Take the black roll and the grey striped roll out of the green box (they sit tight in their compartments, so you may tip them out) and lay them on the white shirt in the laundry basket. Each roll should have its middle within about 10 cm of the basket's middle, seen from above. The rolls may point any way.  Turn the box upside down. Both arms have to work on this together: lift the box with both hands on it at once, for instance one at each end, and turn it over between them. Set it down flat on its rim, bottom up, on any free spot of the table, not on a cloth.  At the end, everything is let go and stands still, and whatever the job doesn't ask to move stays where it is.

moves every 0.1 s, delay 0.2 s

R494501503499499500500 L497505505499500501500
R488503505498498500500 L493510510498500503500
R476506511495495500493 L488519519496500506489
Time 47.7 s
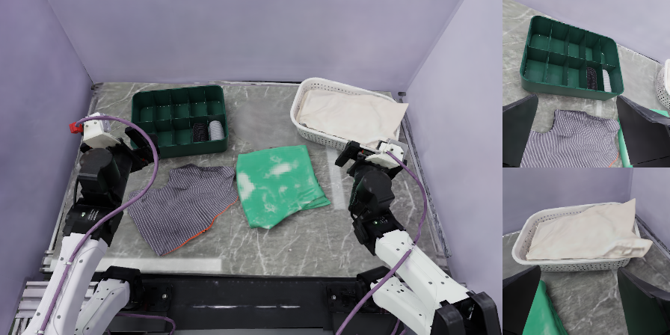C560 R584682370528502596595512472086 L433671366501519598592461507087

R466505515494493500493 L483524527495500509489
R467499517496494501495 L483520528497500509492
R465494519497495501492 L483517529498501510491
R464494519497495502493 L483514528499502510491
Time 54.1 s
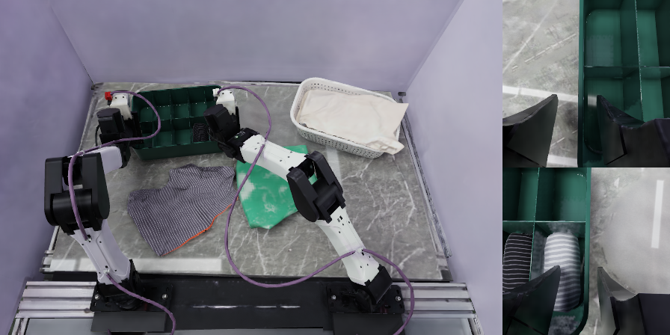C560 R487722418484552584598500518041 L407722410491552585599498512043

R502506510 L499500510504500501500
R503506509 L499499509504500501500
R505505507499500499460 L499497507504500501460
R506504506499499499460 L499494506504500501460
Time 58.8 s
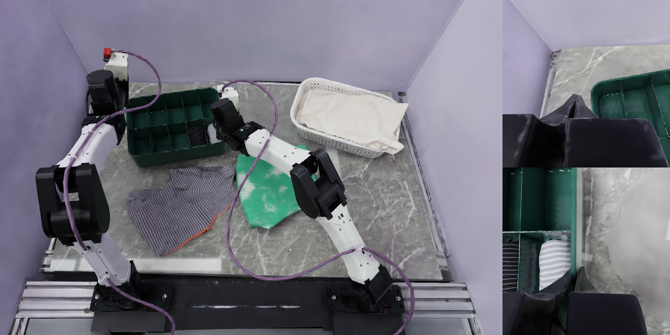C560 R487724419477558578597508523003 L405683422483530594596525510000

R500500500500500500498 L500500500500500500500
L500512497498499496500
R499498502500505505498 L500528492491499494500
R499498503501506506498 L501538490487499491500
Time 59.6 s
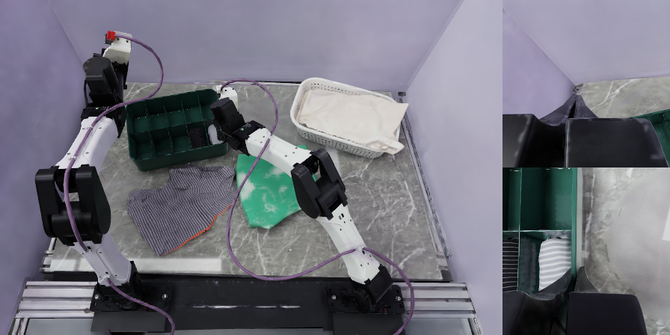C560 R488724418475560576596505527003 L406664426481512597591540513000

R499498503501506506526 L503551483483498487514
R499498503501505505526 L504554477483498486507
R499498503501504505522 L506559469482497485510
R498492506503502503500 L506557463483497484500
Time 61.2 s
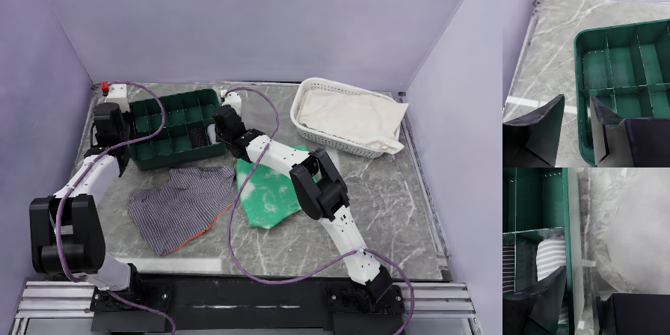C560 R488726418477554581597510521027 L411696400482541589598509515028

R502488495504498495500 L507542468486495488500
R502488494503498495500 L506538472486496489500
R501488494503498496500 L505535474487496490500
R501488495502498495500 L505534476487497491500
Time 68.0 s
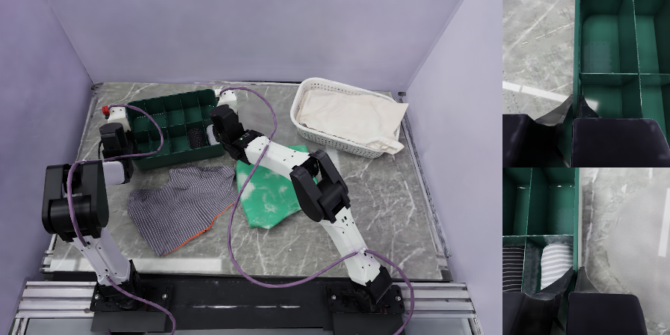C560 R487721418477549584597503525003 L406724402483548586598497521003

R504516495496499496498 L500498501
R504516495496499496498 L500498501
R504516495497499496498 L500498501
R504516495496499496498 L500498501
R504516495496499496498 L500498501
R504516495496499496498 L500498501
R504516495496499496498 L500498501
R503516495497499496498 L500498501
R504516495496499496498 L500498501
R504516494496499496498
R501516496496499496520
R498516497496499496520
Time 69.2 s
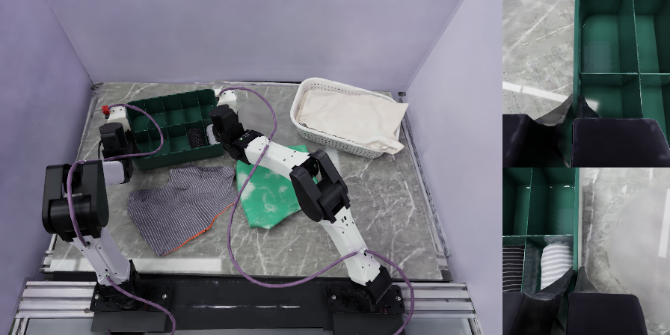C560 R487721418477548584597503525003 L406724402483548586598498521003

R496515498496499497517
R500500500500500500500
R500500500500500500500 L500501498
L499501498
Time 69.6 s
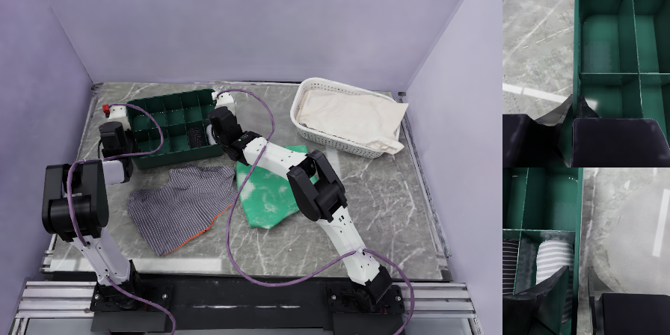C560 R486724418477550583596498527022 L406723403483548586598498520003

L500501498
L500501498
L499501498
L500501498
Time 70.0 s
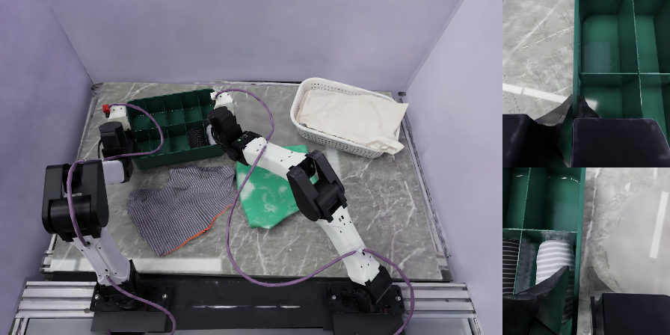C560 R486724418477550583596496529022 L406723403483548586598498520003

R500501498498503504500 L500501498
R500501497496504505500 L500501498
R501501497496504505478 L500501498
R501501498497503503478 L500501498
R501500498498502502487 L500501498
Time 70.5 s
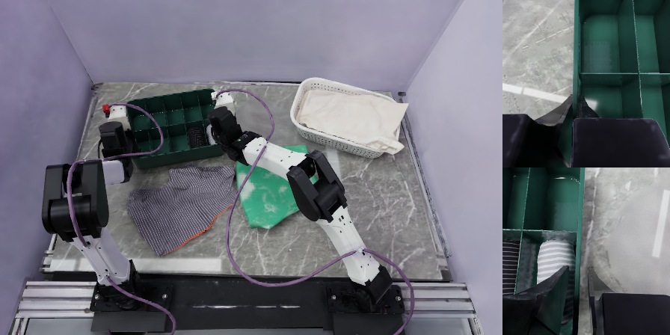C560 R486724418477550583596499527018 L406723403483548586598498520003

R499501497
R500501498
R500500498
R500501498
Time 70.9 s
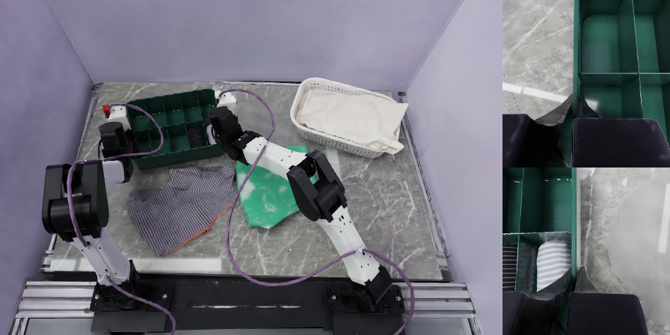C560 R487724418479550584597503523003 L406724403483548586598498520003

R500500498
hold
hold
hold
hold
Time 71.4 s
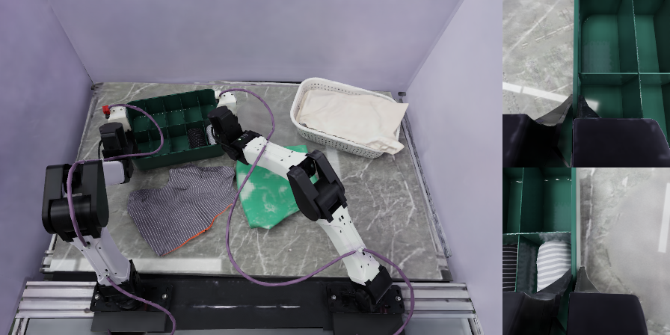C560 R487724418479551583597503523003 L406724402483548586598498520003

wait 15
R500498500 L499494501
R500496500500500501498 L499488501499500502497
R500490500499500503498 L499477501499500504497
R501484500499500505498 L499467502499500505497
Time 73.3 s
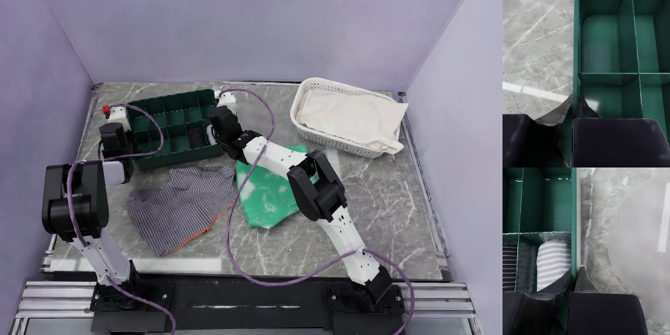C560 R487724418478551583597502524003 L406724402483548586598498521003

R500477500499501508497 L500455504499501507497
R501469500499502509497 L501446508499502509497
R501466501499503511497 L502439513500504510497
R500464502500505512497 L501434517501505512498
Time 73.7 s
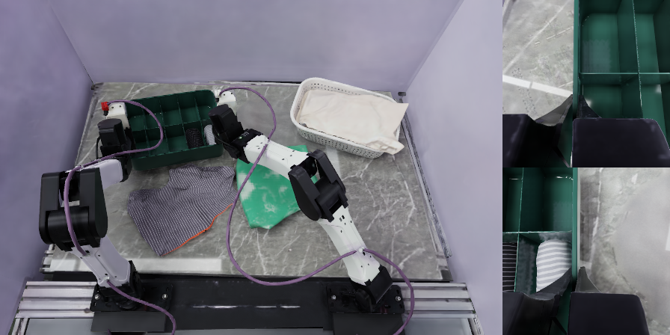C560 R485724417473553580596507527004 L405718399479551583597504522003

R501464505502505511497 L501442518503505509498
R499464507503507513496 L501440523504506511498
R498463509503509515496 L501437526505507513498
R498463511504509516496 L502435529506507513498
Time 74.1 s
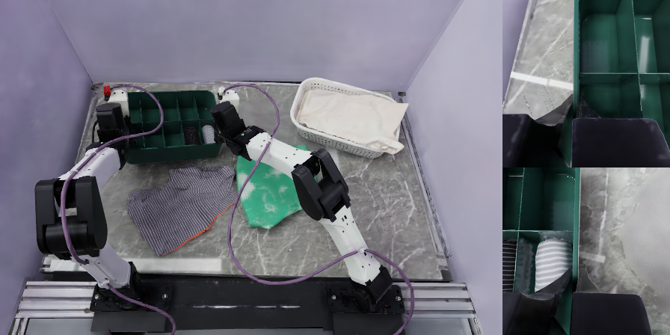C560 R484723415469556577595517525005 L405707401476554580597515519003

R498463513505511517496 L504432532506508515498
R498465514505512518496 L506433534506509516498
R499467515505512518496 L507437535505510515498
R500470515504513518496 L510439537505510516498
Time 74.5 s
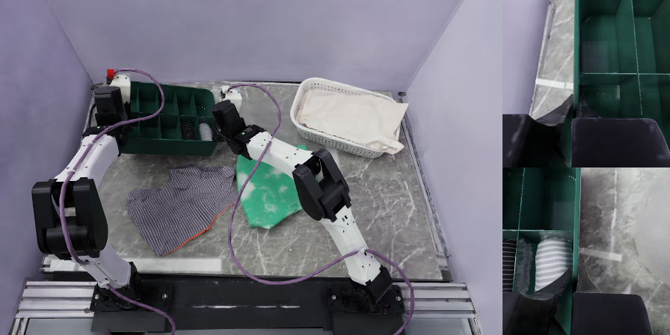C560 R482722415465555576593530520005 L405694405472553580595528514003

R500474515504513519496 L513442537504511516498
R500476515504513518496 L513445534504510516498
R499477515504513519496 L515444533504510517498
R498480514504513520496 L517446532504510518498
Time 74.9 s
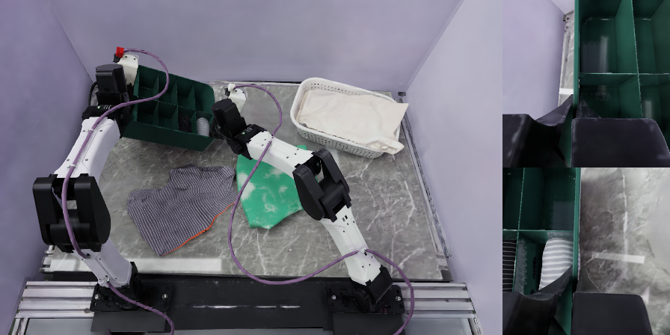C560 R479719416463551578589544513005 L407680412471549582590543506003

R498483513504513519496 L517451530503510517498
R498485513504513521496 L521452530503510518498
R497487513503513521496 L523452530503511519498
R497488513503513520496 L522455528503510518498
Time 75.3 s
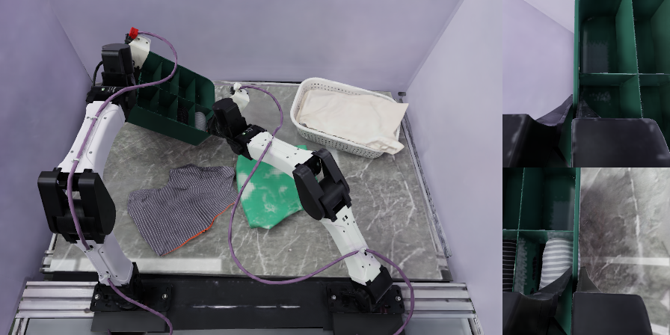C560 R478717418462545581582557506005 L412668419470545584583556500003

R496488513504513522496 L525455526504510519498
R494490513504513523496 L528455525504510520498
R496493512504512522496 L526462522503509519498
R496494511504512523496 L530462519503509520498
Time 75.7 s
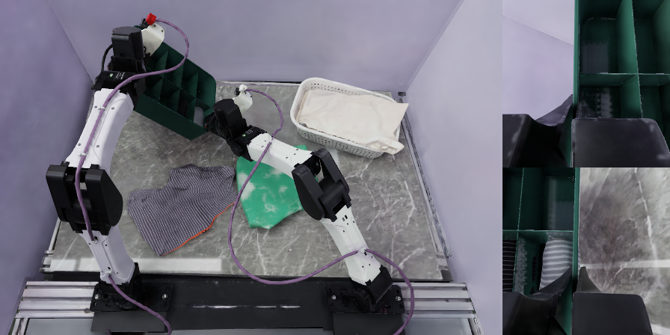C560 R476716419462541583574567501005 L417658424470541586575566495003

R497494510504511524496 L534463516503508522498
R497494509504510522496 L530465513503507520498
R497493509504509523496 L534466510503506521498
R497494507505509524496 L537467507503506522498
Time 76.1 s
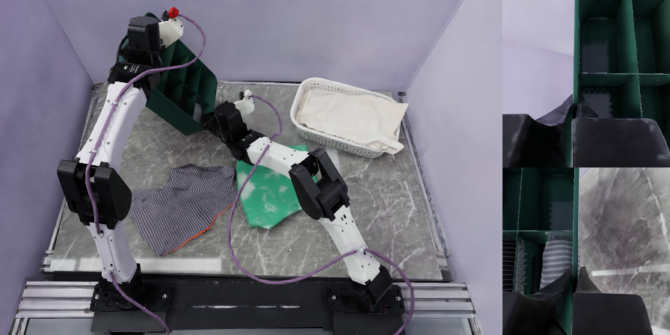C560 R474716420461533586560580496005 L427648428469533589560579492003

R498495507504508523496 L536471506502505521498
R498495506505508524496 L540472505502505522498
R499496506505508524496 L543474505502504523498
R500496505504507522496 L540477504502504521498
